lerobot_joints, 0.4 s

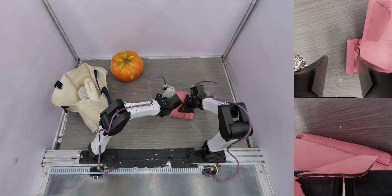R joints 8 91 40 -12 -21 31, 286 -188 17, 37 41 -84, -22 -84 -50, 0. L joints -61 121 88 -31 -38 -39, 298 -67 57, 70 -2 -71, -17 -97 -15, 56. Camera -168 12 962, 50 1 -87, -1 -100 -2
{"right_j1.pos": 8.0, "right_j2.pos": 91.0, "right_j3.pos": 39.6, "right_j4.pos": -12.0, "right_j5.pos": -20.6, "right_j6.pos": 31.5, "right_grip.pos": 0, "left_j1.pos": -61.3, "left_j2.pos": 121.1, "left_j3.pos": 88.4, "left_j4.pos": -30.8, "left_j5.pos": -38.1, "left_j6.pos": -39.0, "left_grip.pos": 64}

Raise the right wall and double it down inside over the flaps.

{"right_j1.pos": 7.9, "right_j2.pos": 91.9, "right_j3.pos": 39.6, "right_j4.pos": -14.0, "right_j5.pos": -19.0, "right_j6.pos": 31.1, "right_grip.pos": 0, "left_j1.pos": -56.9, "left_j2.pos": 112.8, "left_j3.pos": 70.2, "left_j4.pos": -5.8, "left_j5.pos": -23.0, "left_j6.pos": -44.3, "left_grip.pos": 64}
